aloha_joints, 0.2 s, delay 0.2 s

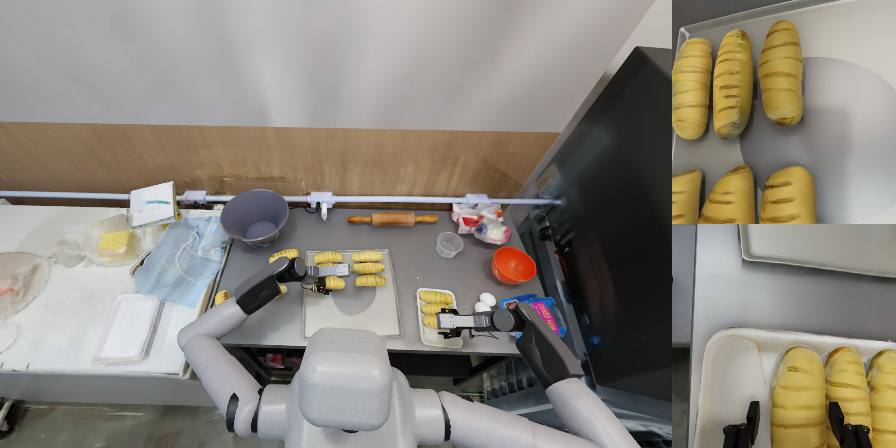R joints 56 113 -69 -121 30 -4 57, 290 -327 37, 25 42 -87, 96 -1 28, 56. L joints -59 48 59 -113 -7 54 -61, 437 73 32, 29 -40 -87, -96 -8 -28, 55. Camera -60 29 1018, 62 2 -78, 3 -100 0
[-1.023, 0.842, 1.035, -1.964, -0.125, 0.934, -1.068, 0.79, 0.972, 1.968, -1.197, -2.117, 0.528, -0.062, 0.989, 0.80]

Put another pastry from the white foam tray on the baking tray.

[-1.023, 0.842, 1.036, -1.964, -0.125, 0.934, -1.068, 0.77, 0.975, 1.978, -1.196, -2.120, 0.535, -0.066, 0.995, 0.81]
